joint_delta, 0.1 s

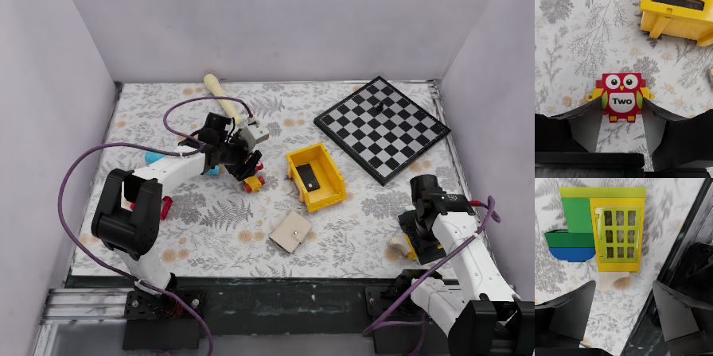R joints -2 55 36 -65 21 73, 132 -338 70, 8 -37 -93, -97 -24 1, 78. L joints -22 99 63 -15 25 28, 367 95 84, 37 -61 -70, -85 -52 0, 50. Camera -174 35 950, 50 1 -87, -1 -100 -1

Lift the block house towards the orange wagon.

R572547418631551570499 L514522452550498513457
